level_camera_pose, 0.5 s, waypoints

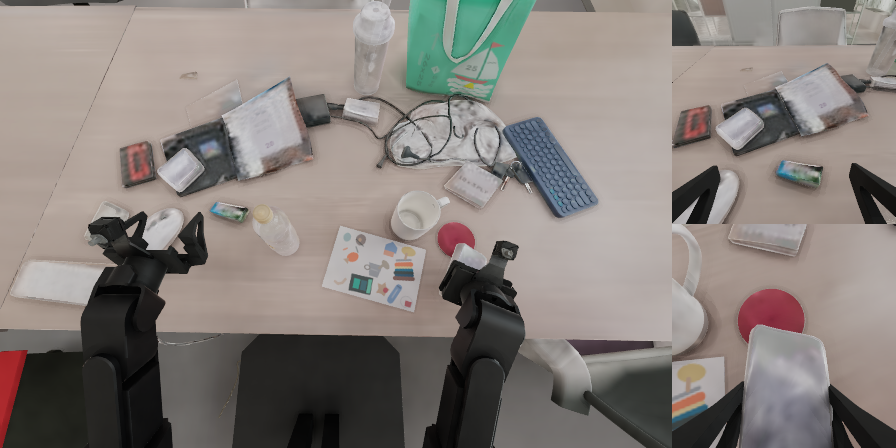R 264 549 64, 25 80 54, 92 -3 -39, 59. L -295 444 144, 2 35 94, 100 -1 -2, 99. Camera 625, -1 96 29, 100 1 0
R566637266525580554592497461059 L426611286502535594600499498099

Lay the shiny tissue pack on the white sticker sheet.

R529639269503581559600500496052
